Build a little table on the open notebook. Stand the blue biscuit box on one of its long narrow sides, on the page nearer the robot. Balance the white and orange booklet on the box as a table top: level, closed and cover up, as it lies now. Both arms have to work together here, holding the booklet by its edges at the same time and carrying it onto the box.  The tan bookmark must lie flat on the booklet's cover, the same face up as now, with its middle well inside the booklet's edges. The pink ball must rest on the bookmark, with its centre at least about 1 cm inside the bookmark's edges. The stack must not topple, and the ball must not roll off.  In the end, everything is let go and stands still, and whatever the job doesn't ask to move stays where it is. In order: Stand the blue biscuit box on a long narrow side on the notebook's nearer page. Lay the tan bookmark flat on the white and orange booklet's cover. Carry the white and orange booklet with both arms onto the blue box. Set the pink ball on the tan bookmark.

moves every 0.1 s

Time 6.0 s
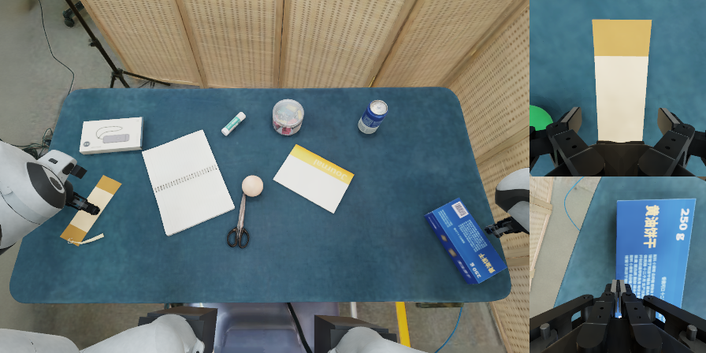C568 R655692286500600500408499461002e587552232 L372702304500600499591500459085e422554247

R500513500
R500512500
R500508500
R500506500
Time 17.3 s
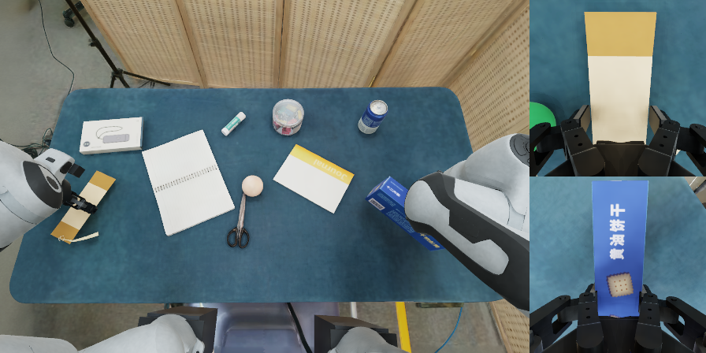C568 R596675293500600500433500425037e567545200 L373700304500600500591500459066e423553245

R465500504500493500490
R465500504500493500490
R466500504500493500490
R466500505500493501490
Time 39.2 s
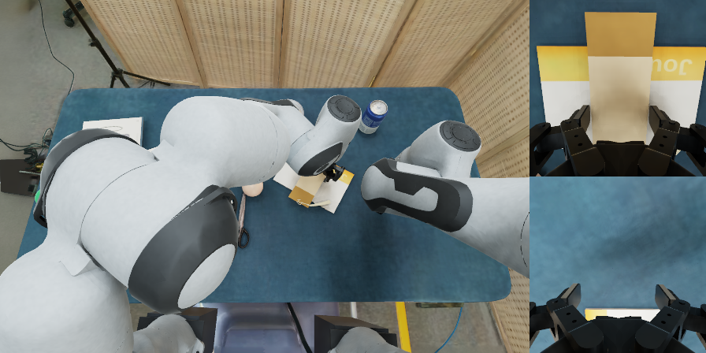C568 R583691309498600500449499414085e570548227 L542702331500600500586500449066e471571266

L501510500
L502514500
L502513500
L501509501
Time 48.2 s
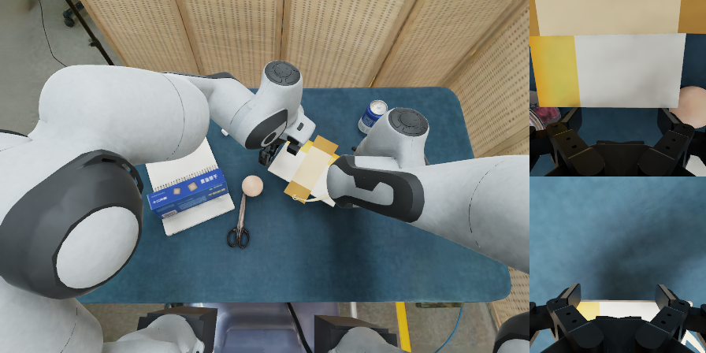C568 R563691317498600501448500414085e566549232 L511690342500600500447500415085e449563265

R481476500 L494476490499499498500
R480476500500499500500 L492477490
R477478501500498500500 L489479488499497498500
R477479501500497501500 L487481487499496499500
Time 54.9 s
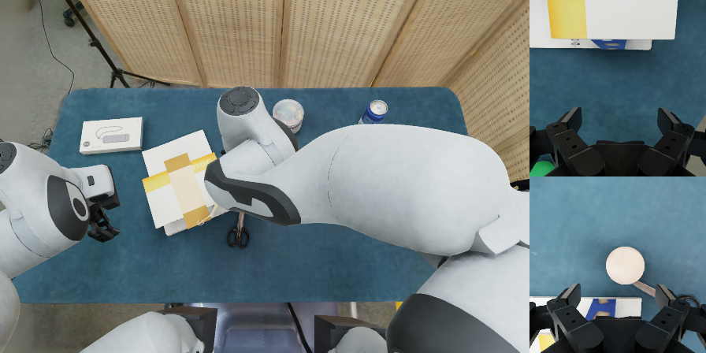C568 R491687322499600500540500408085e549556245 L407675290501600501540500408085e454547204

R512521494500500500500 L475485488
R504517498 L484490491
R501510500 L488492493
R500505500 L488493494
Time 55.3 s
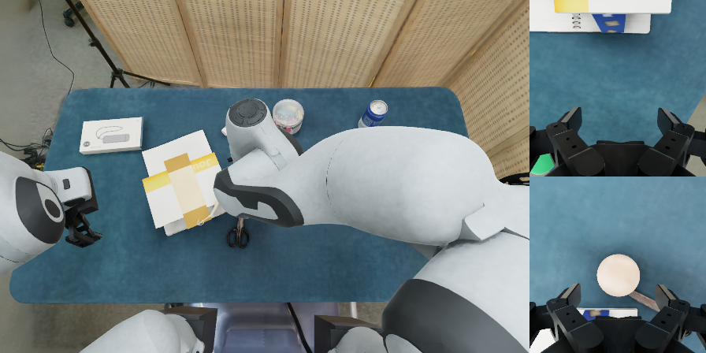C568 R493693320499600500540500408085e549557247 L400671286501600501540500408085e455547202

R500507500 L486491493
R500508500 L489493494
R500506501 L493495495
R500502501 L494496496
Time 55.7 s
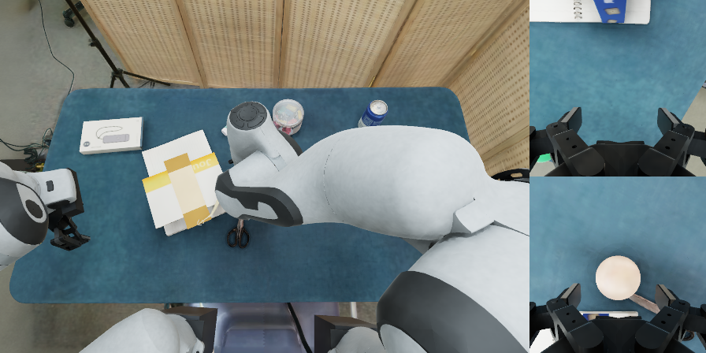C568 R494695320499600500540500408085e549558248 L395669284502600501540500408085e455547201

L494496496
L494496496
L495496496
L495496496
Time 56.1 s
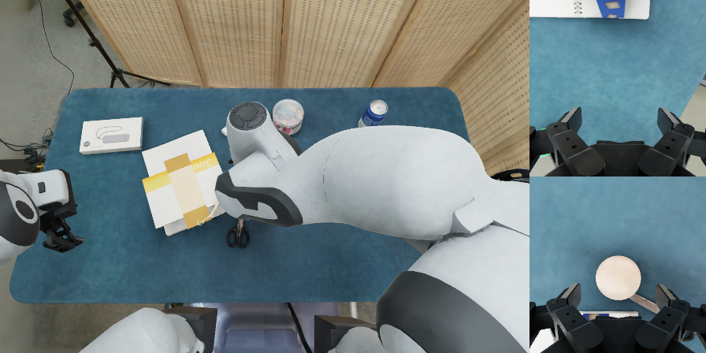C568 R493695320499600500540500408085e549558248 L393667283502600501540500408085e455548201

L497497498
L499499499
hold
hold
R500505500
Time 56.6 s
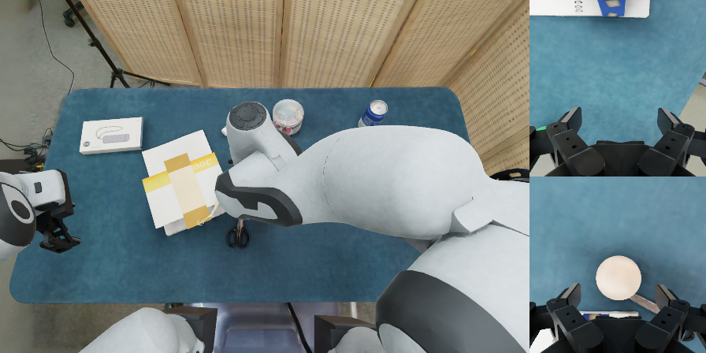C568 R493695320499600500540500408085e549559249 L392667283502600501540500408085e456548201

R500509500
R501517500
R501521501
R501519501
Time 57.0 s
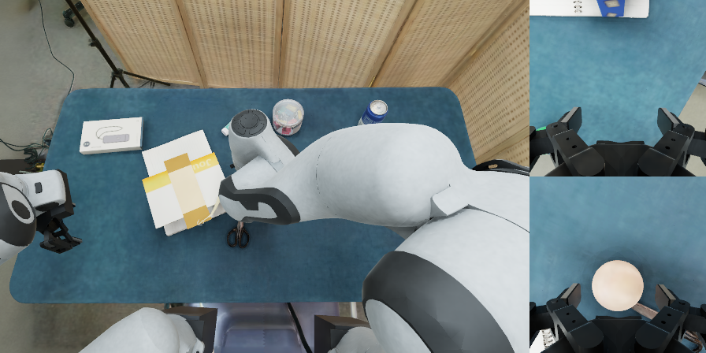C568 R494702320499600500540500408085e547561252 L392667283502600500540500408085e456548201

R500513501
R500506501
R500504500
R500503500500500499460
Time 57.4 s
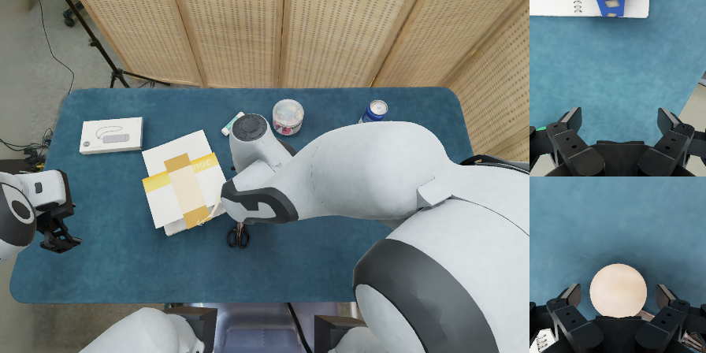C568 R494705321499600500540500408083e546563254 L392667283502600500540500408085e456548201

R500502500500500500460
R500500500500500500460
R500499500500500500460
R500500500500500500460
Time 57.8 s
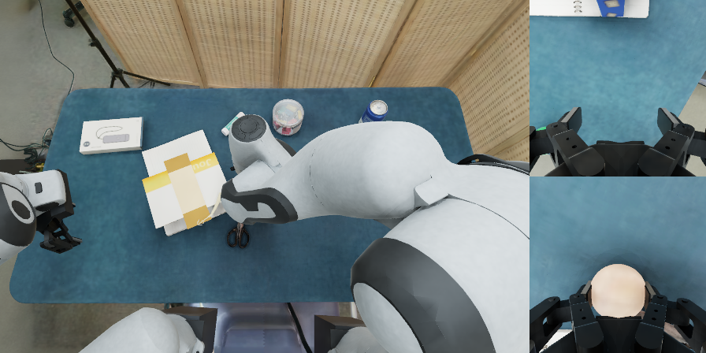C568 R494706321500600500540500408052e546563254 L392667283502600500540500408085e456548201

R500500499500500500460
R500496499500500500460
R501491499500500500460
R501482499500500500460
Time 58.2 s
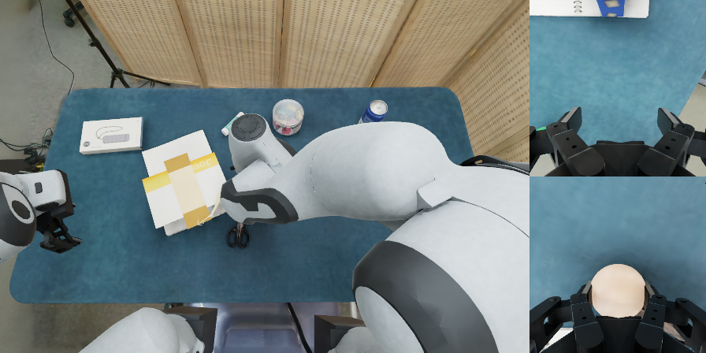C568 R494704321500600501540501408051e547562253 L392667283502600500540500408085e456548201

R500476499
R500473499
R501473498
R501479498
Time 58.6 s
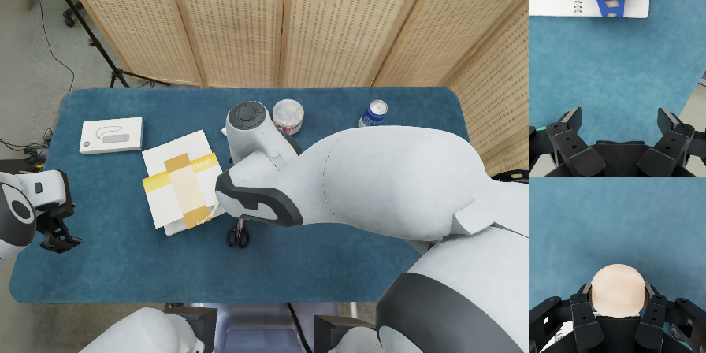C568 R494693321500600501540501408051e549558248 L392667283502600500540500408085e456548201

R501484498
R500494498
R500498499
hold
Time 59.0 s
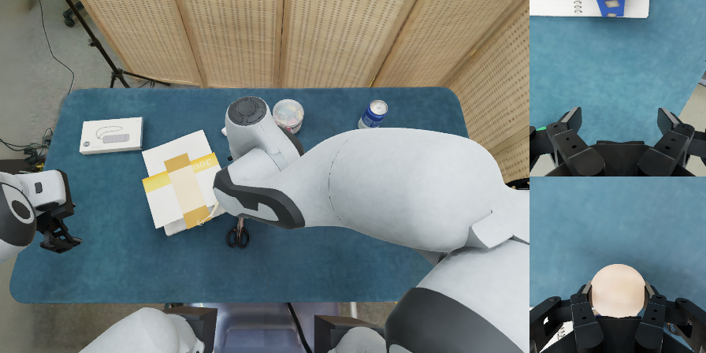C568 R494691321500600500540500408051e550556245 L392667283502600500540500408085e456548201

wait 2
R497493499
R494486498
R489475497
R486469496
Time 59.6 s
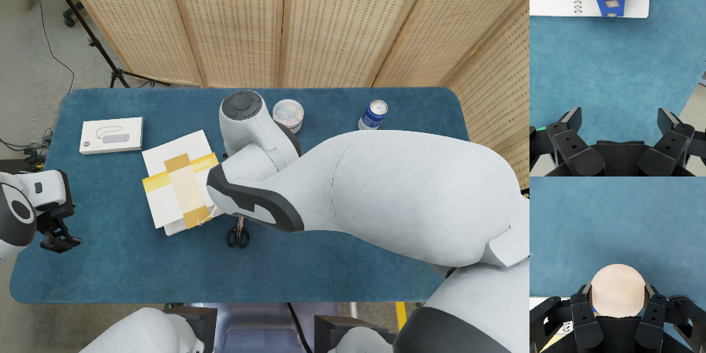C568 R491684320499600501541501409051e550555242 L392667283502600500540500408085e456548201

R483468496
R482470496
R478475495
R475478495
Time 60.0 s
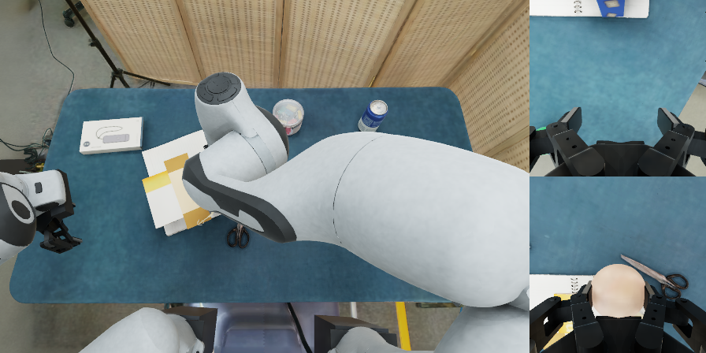C568 R482672318499600501541501409051e549553238 L392667283502600500540500408085e456548201

R470483494
R469487494
R467494494
R467498495
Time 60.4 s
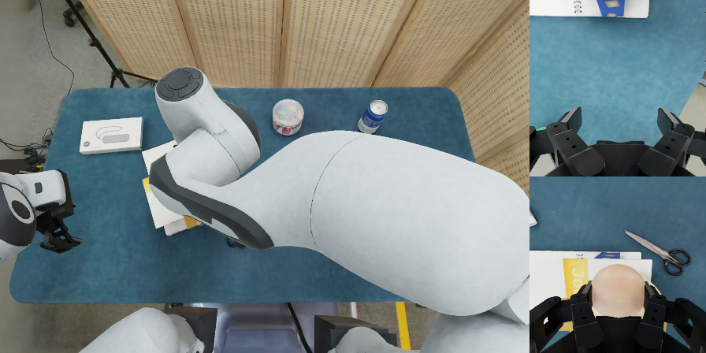C568 R469668315499600500541501409051e546554238 L392667283502600500540500408085e456548201

R466500495
R466499495
R468502495
R472504496
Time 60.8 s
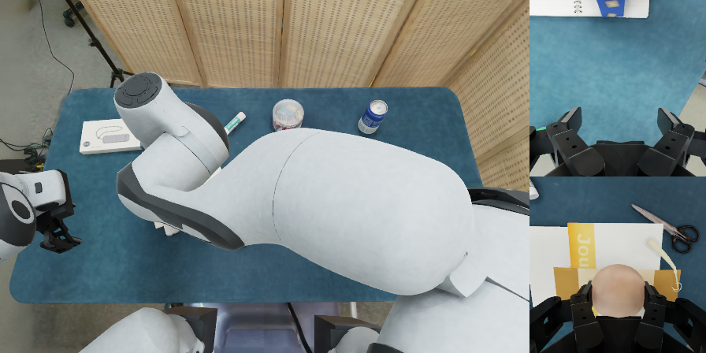C568 R455668312499600500541500409051e541558242 L392667283502600500540500408085e456548201

R481505498
R489509500
R494511500
R494514500
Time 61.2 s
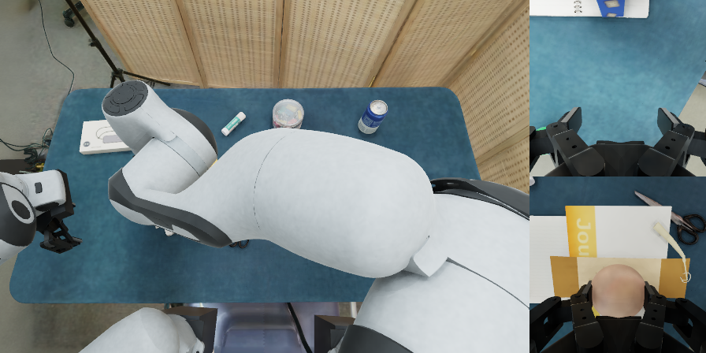C568 R450672311500600500540500409051e538560245 L392667283502600500540500408085e456548201

R495509501
R498506502
R500506502
R499508501
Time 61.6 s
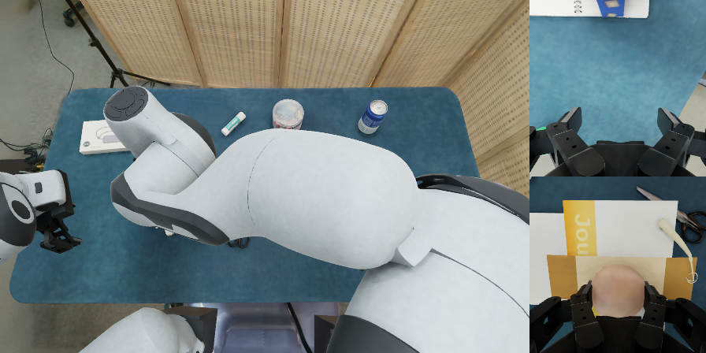C568 R450675312500600500540500409051e537562247 L392667283502600500540500408085e456548201

R499506500
R500505501
R500505501
R500506501
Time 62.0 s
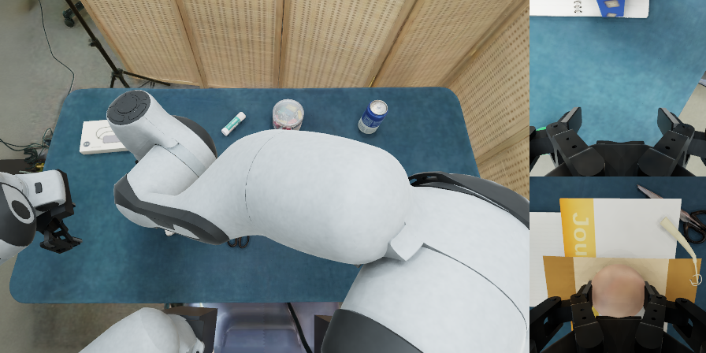C568 R450677312500600500540500409051e536562247 L392667283502600500540500408085e456548201

R499504500
hold
hold
hold
R501500501500500500517
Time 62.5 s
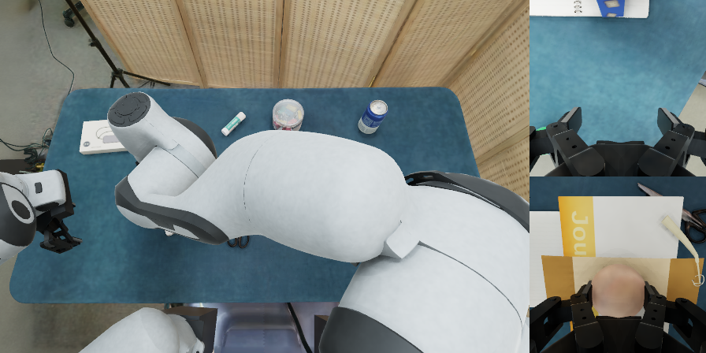C568 R449678312500600500540500409051e536563248 L392667283502600500540500408085e456548201

R501500501500500500517
R500500500500500500534
R500500500500500500528
R500500500500500500519
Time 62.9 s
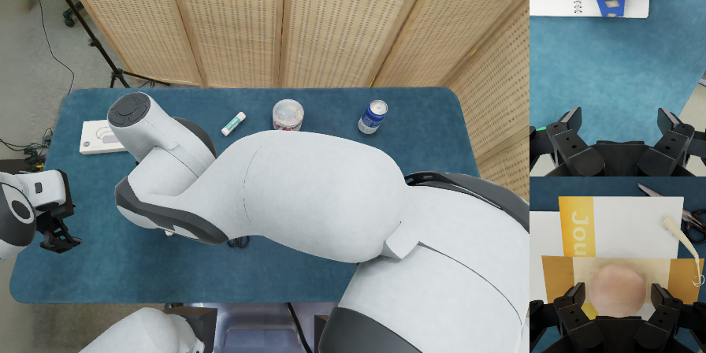C568 R449678312500600500540500409079e536563248 L392667283502600500540500408085e456548201

R501500500500500500510
R500494500
R500488500
R500478499
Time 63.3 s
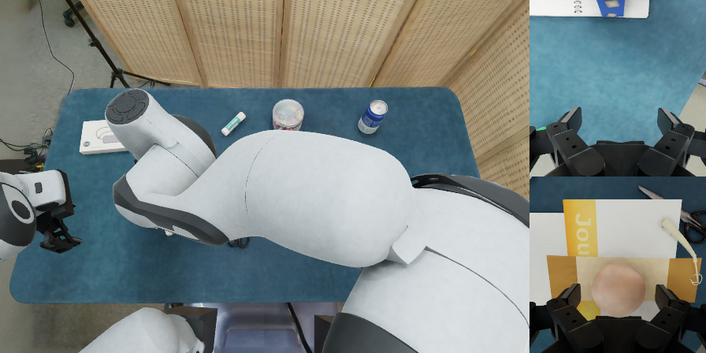C568 R449675312500600501540501408085e537562246 L392667283502600500540500408085e456548201

R500471499
R500468499
R501469499
R501471499
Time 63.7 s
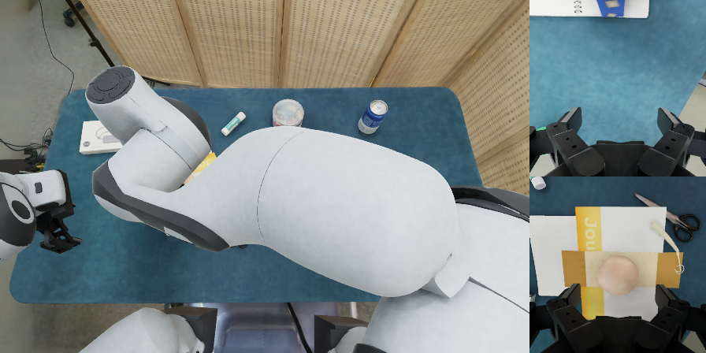C568 R450662312500600501540501408085e539558242 L392667283502600500540500408085e456548201

R500471499
R500476499
R500483499
R500494500
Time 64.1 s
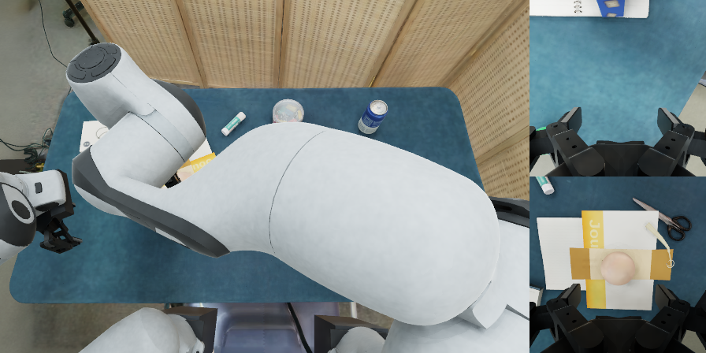C568 R450653312500600501540501408085e541556240 L392667283502600500540500408085e456548201

hold
hold
hold
hold
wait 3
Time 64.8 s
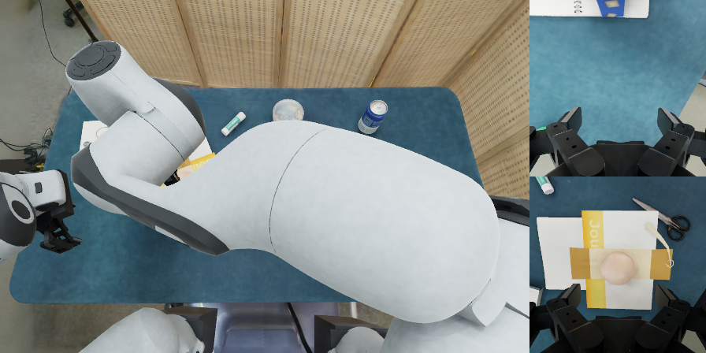C568 R450653312500600500540500409085e541557240 L392667283502600500540500408085e456548201

hold
hold
hold
hold
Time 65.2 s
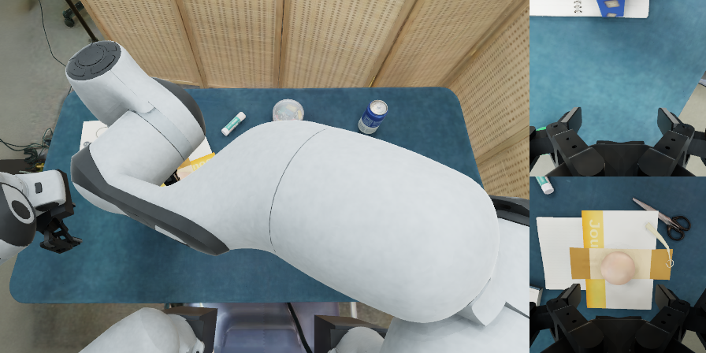C568 R449653312500600500540500409085e540557240 L392667283502600500540500408085e456548201

hold
hold
hold
hold
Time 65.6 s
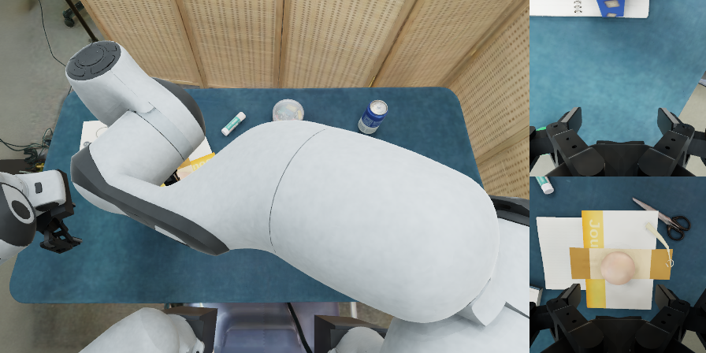C568 R449653312500600500540500409085e540557240 L392667283502600500540500408085e456548201

done
